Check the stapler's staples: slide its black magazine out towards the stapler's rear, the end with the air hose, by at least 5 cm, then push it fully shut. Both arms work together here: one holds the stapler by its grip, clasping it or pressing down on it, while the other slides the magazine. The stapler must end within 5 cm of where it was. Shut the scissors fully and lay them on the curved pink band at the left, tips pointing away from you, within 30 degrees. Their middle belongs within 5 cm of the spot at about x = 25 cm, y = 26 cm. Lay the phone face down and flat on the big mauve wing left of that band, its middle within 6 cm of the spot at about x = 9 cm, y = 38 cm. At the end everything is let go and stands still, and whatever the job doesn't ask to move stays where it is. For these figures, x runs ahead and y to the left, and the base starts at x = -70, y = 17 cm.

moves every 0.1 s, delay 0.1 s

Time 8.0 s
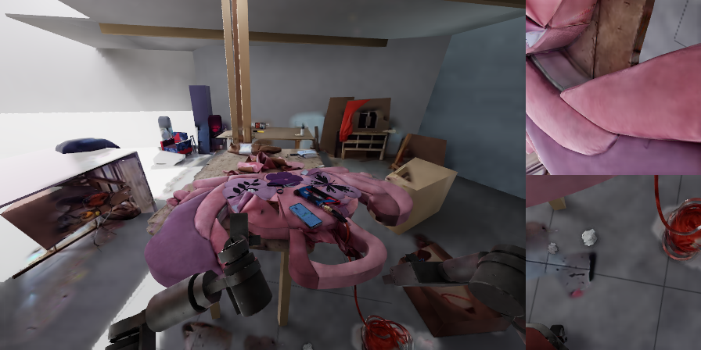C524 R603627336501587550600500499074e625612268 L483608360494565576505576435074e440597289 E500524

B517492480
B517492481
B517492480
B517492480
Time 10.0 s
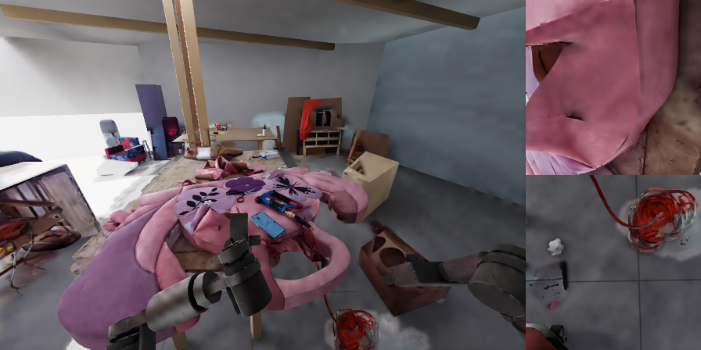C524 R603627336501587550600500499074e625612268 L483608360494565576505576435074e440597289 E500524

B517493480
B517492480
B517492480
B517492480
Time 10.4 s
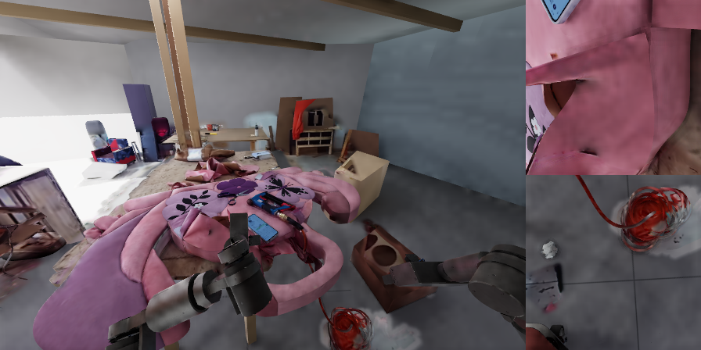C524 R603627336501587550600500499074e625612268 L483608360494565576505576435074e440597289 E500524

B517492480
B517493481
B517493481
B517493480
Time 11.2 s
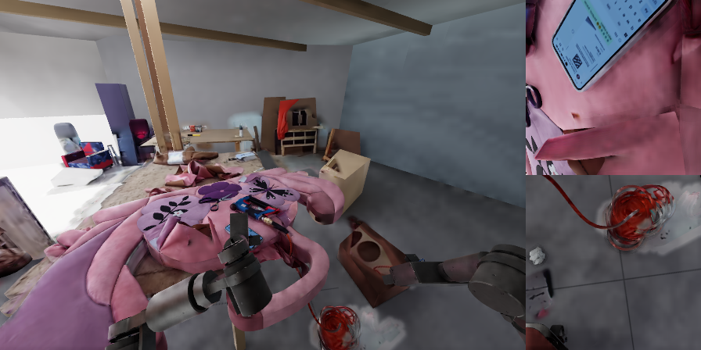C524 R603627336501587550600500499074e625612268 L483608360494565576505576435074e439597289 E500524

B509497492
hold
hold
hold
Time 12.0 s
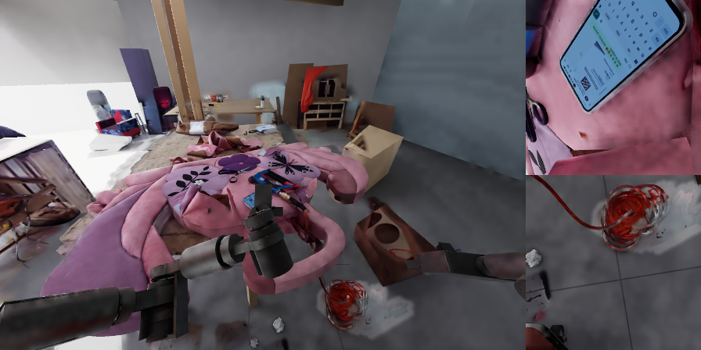C540 R633621295517587547594500466074e631606223 L527602356519565574483576437074e463592304 E512535

E519507
hold
hold
L509503505
L519507509
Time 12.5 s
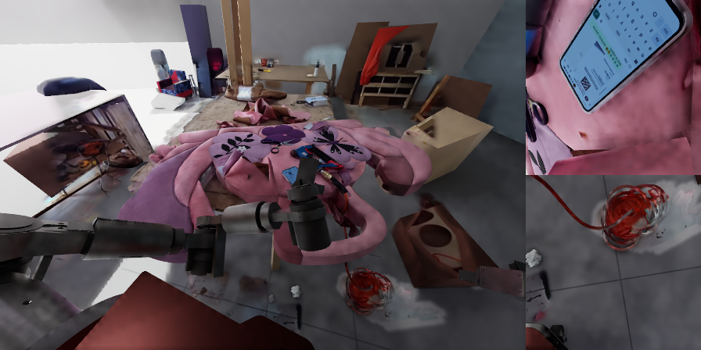C541 R637621286520587546592500460074e630606215 L536602354524565572479576438074e468590307 E523541

L522508511501500500500
L522508511
L513504506
L503500502
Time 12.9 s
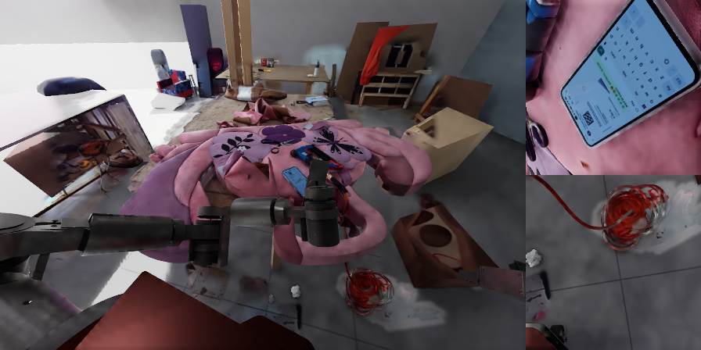C541 R637621286520587546592500460074e630606215 L545606358524565573480576439074e469585309 E523541

hold
hold
L497504511500500500484
L494509523500500500484
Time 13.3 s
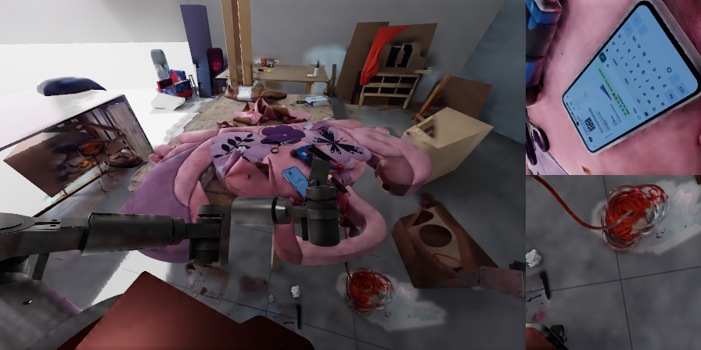C541 R637621286520587546592500460074e630606215 L544606360524564573479577439066e468585311 E523541

L493512528500500500477
L493512528500500500482
L492511528500500500477e491507503
L492511528500500500481e492507502
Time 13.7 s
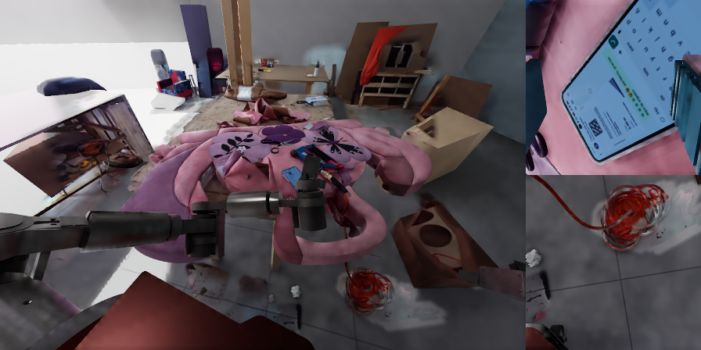C541 R637621286520587546592500460074e630606215 L541611372524564573479577439035e464586314 E523541

L493513527500499500476
L493512527500499500482
L494514522500500500487
L495516516500500500492
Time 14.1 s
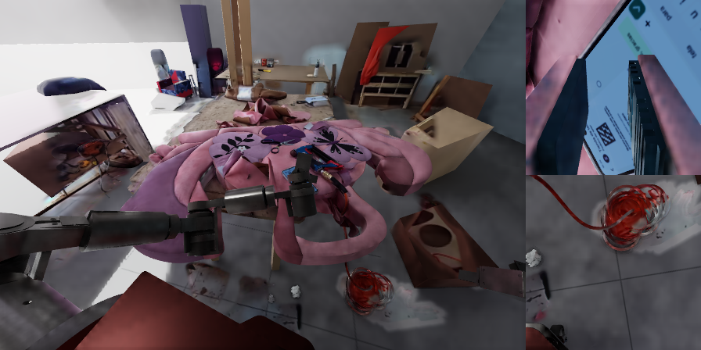C541 R637621286520587546592500460074e630606215 L539616383524564573480577439008e461588315 E523541

L498516509500500500493
L499516504500500500496
L505509498
L510503495
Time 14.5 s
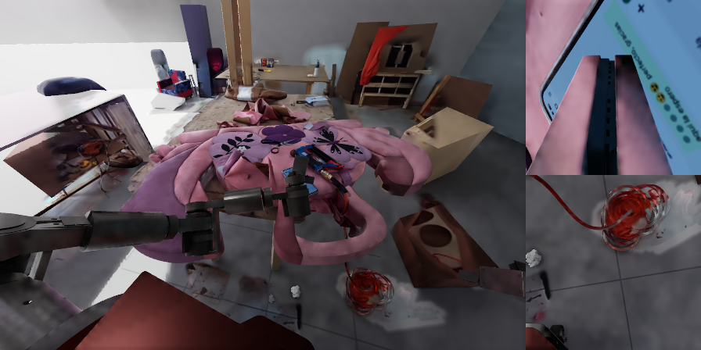C541 R637621286520587546592500460074e630606215 L539621385524563574479578440000e461588315 E523541

L511502493
L512502492
L508492492499500499514
L503480493500500499506
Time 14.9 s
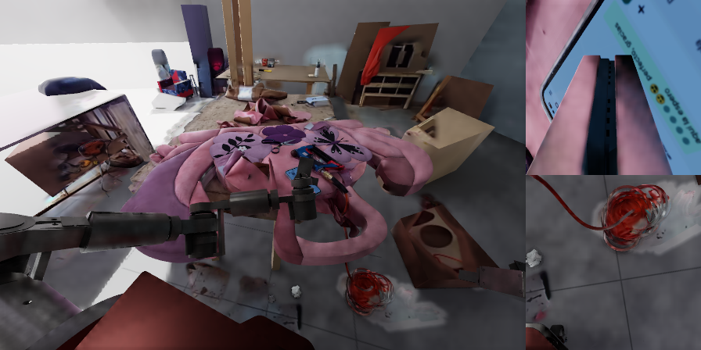C541 R637621286520587546592500460074e630606215 L543620383525563573480577440007e463588313 E523541

L502486480502500499510
L501495467505500499510
L502501461505500499519e501526478
L502501461505500498515e502527474
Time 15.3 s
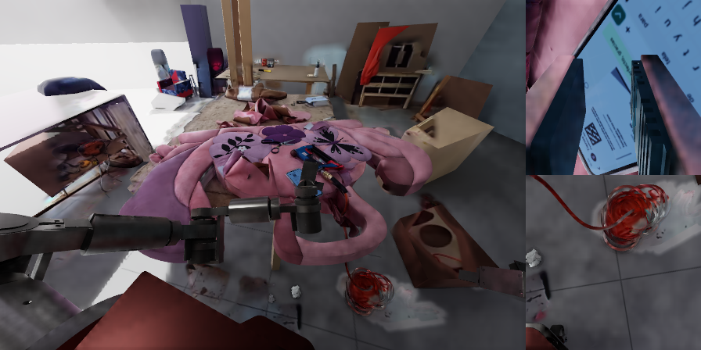C541 R637621286520587546592500460074e630606215 L544617371525559577481581444027e464592309 E523541

L501502463505500498518
L501502466505500499513
L501501476503500499508
L501501485e502511484
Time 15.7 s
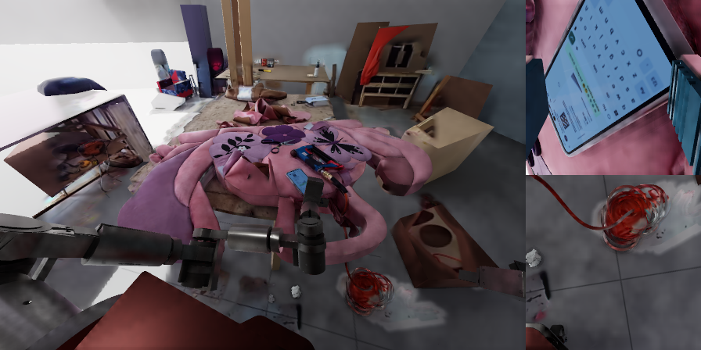C541 R637621286520587546592500460074e630606215 L545617357527554580483584449047e465599302 E523541

L500500494e501508487
L500500498
hold
hold
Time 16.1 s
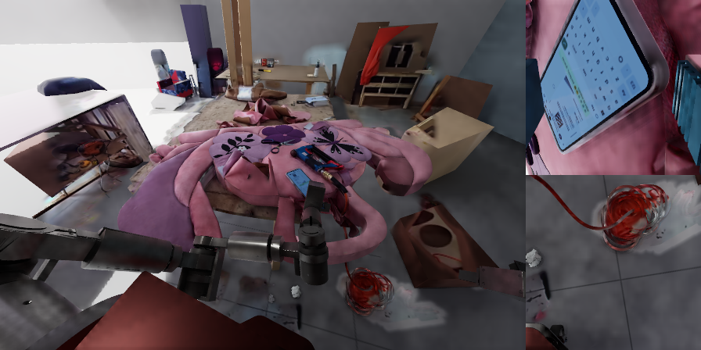C541 R637621286520587546592500460074e630606215 L545618355527554580483584449048e465601299 E523541

hold
L500511504
L501521507501500500500
L502521510
L503516513e498506493
L504510515e501504493
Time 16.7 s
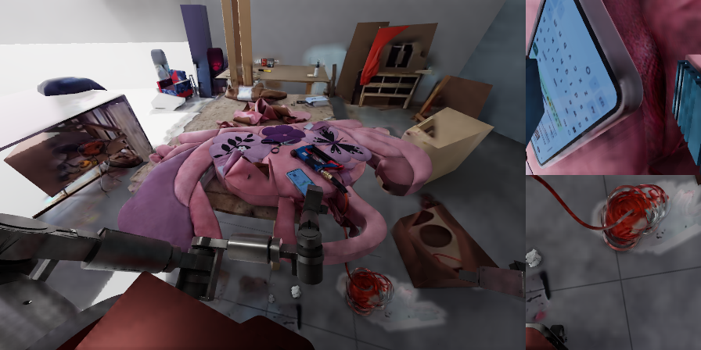C541 R637621286520587546592500460074e630606215 L545625360526553581483585450048e464602299 E523541

L505508515
L503503509500500500460
L501499502500500500460
L500499500500500500472
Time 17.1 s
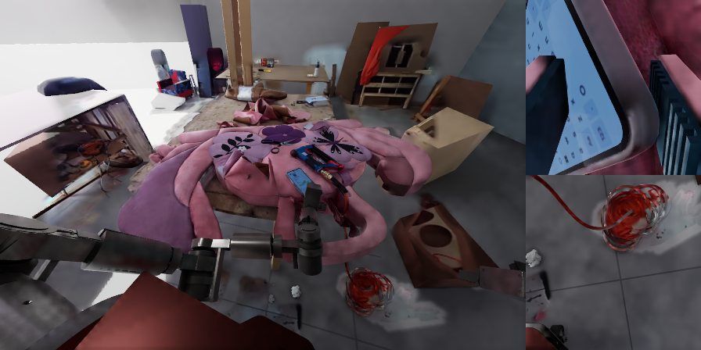C541 R637621286520587546592500460074e630606215 L546627364526552581483585451028e464603298 E523541

L500501500500500500475
L500501500500500500475
L500501500499500500475
hold
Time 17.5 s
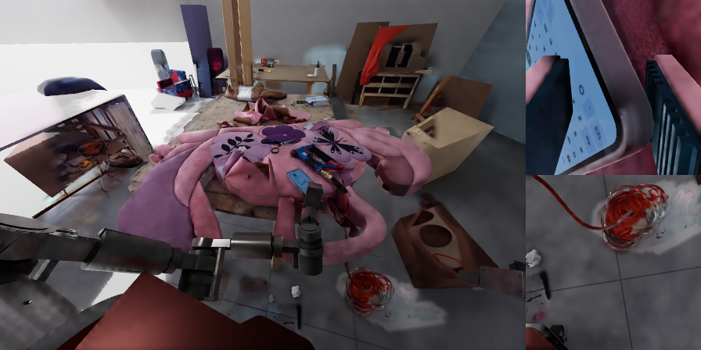C541 R637621286520587546592500460074e630606215 L547626364527552581483585451026e464602298 E523541

hold
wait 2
L500488501
L501476503
L502471505
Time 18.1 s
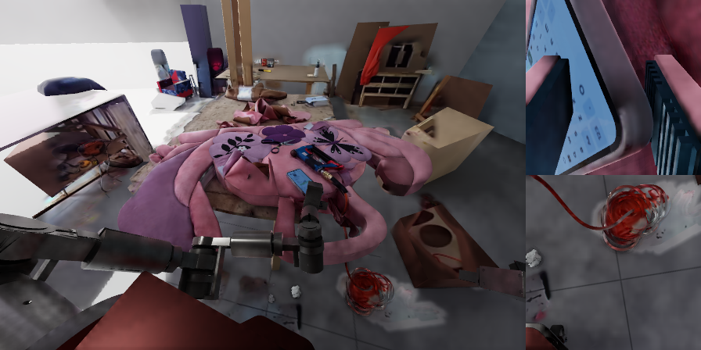C541 R637621286520587546592500460074e630606215 L547624364527553580482585450025e465601299 E523541

L502468507501500499478
L503465509501500499481
L503463511500500500484
L503460510500500500486
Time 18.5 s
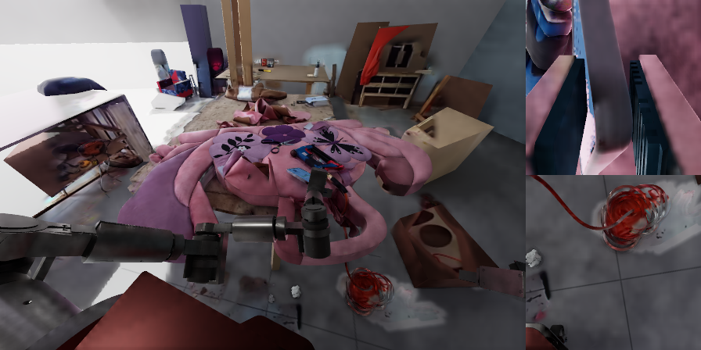C541 R637621286520587546592500460074e630606215 L548609367528553580483585450013e468592305 E523541

L503459509500500500489
L502470507501500500491
L502479505501500500491
L501490502501500501491
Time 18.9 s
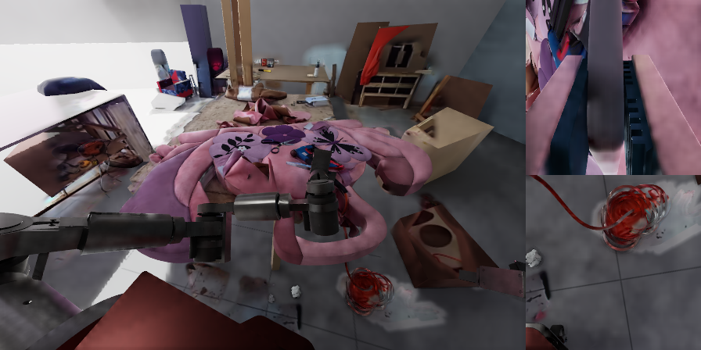C541 R637621286520587546592500460074e630606215 L548598370526554580484584448011e470583310 E523541

L500494501
L500498500
L500498500
L500498501
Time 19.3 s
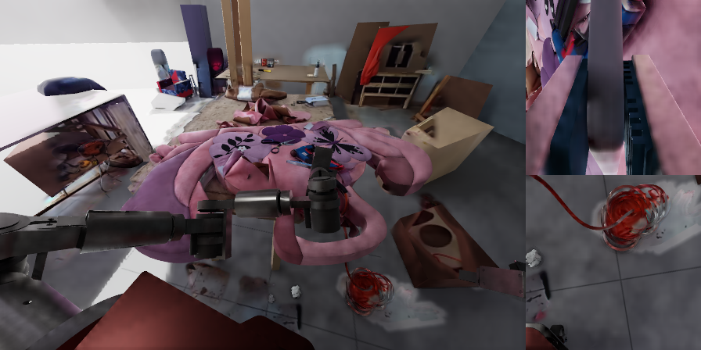C541 R637621286520587546592500460074e630606215 L548597370526553581483585449011e469581312 E523541

L500498501
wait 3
L495494506500499498491
L489489511500498497491
L477477523501496494491
L469468533502494491491
L461464538503493489491
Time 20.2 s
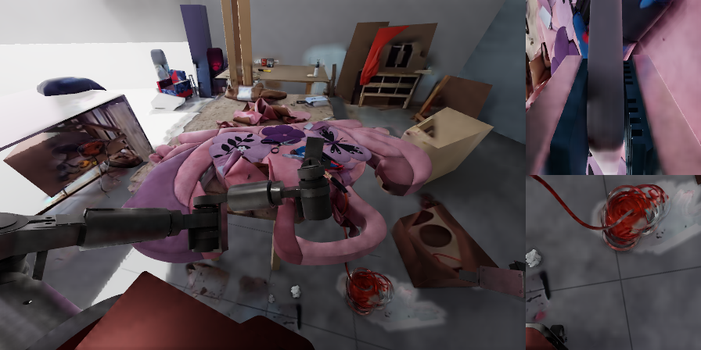C541 R637621286520587546592500460074e630606215 L540588379526550583493586450011e464581316 E523541

L459464538503493488491
L452468535501491486491
L446472531500491484491
L440479524499491482491
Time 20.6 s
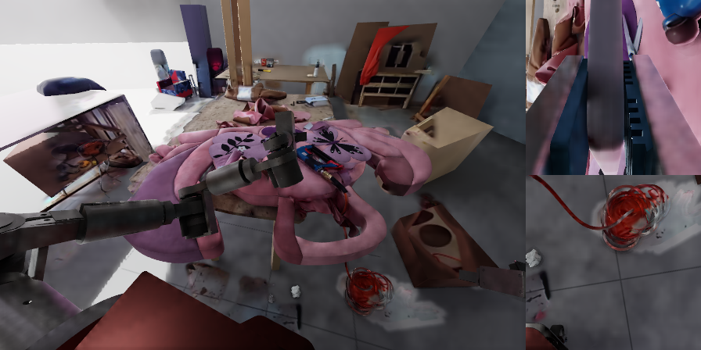C541 R637621286520587546592500460074e630606215 L521574394526542587517586453011e452583323 E523541

L438485519498491480491
L435491515496490479491
L434494511496490479491
L433496508496491479491
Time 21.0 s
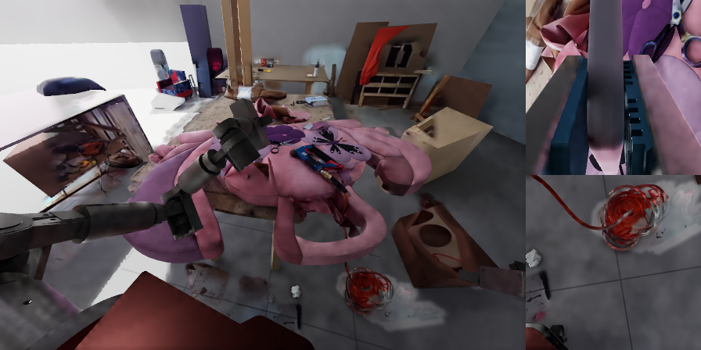C541 R637621286520587546592500460074e630606215 L494569401526539589549574453011e438591325 E523541

L433497507496491479491e465519496
L433499504495491477491
L432501501494491477491
L432503497494491475491
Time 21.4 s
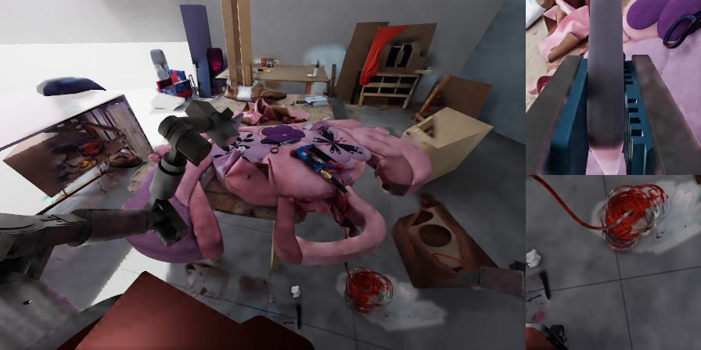C541 R637621286520587546592500460074e630606215 L469568403527537589573553456011e431597323 E523541

L433505495493491474491
L436508490492491471491e625449475
L438513484490492466491e581429498
L437518478489492463491e518445520
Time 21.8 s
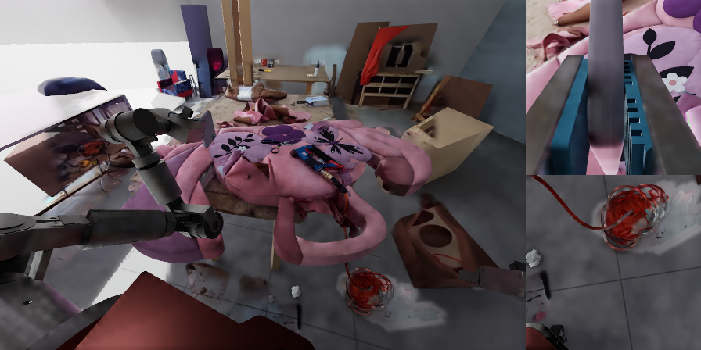C541 R637621286520587546592500460074e630606215 L438570400529536589592515464010e450591317 E523541

L438515476490492463491e474469531
L438512476491492466491
L439513474491492468491
L440514473491492468491
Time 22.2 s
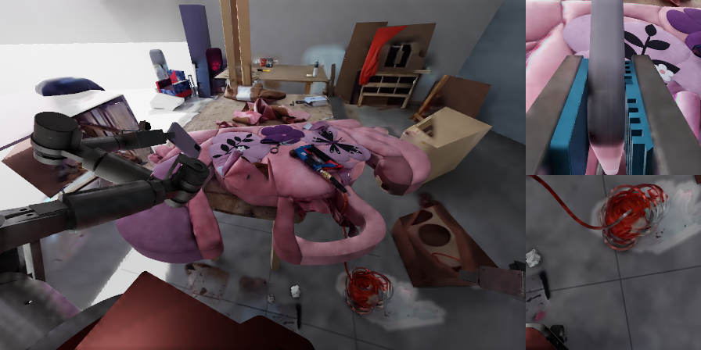C541 R637621286520587546592500460074e630606215 L415576391536534587591467475011e444579326 E523541

L440514473491492467491e433494517
L443516472492493468491e432502508
L446520470492494470491
L453524468492495471491
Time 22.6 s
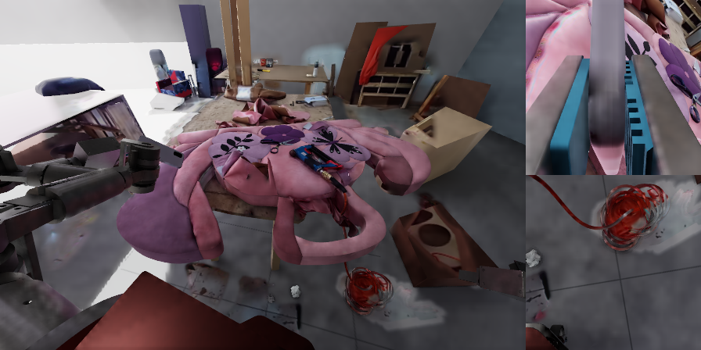C541 R637621286520587546592500460074e630606215 L388584378542527587563422494010e415576332 E523541

L457526467493495473491
L466530467494497476491e453520482
L472533466495498478491e460526477
L478536465496499481491
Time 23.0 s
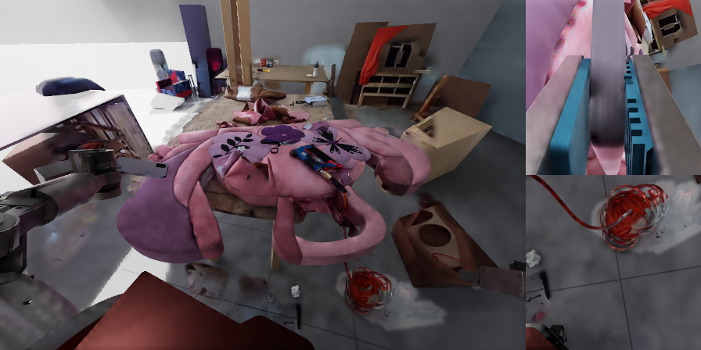C541 R637621286520587546592500460074e630606215 L373598364547519586531405505011e395582326 E523541

L483536465497499482491
L486537469498499484491
L488538472499499487491
L492533484501500491491
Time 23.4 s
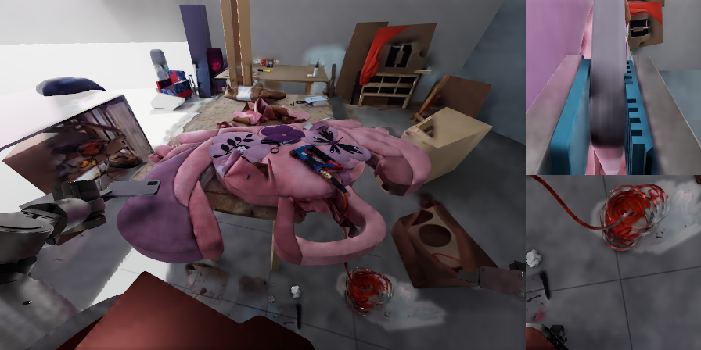C541 R637621286520587546592500460074e630606215 L368611353550511586509401507011e386595316 E523541

L496530494503500495491
L499524498502500497491
L500518499
L500508500
